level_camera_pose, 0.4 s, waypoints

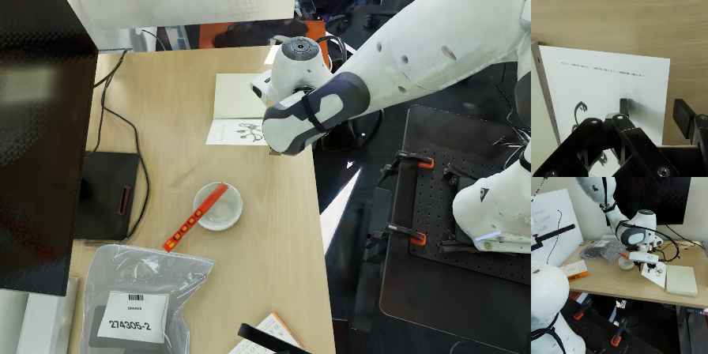R 23 840 440, -11 99 -4, -5 -5 -100, 49. Camera 950, 0 93 38, 100 0 0
R506710360489599496495495400049

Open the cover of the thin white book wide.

R502721360493600501492500400054
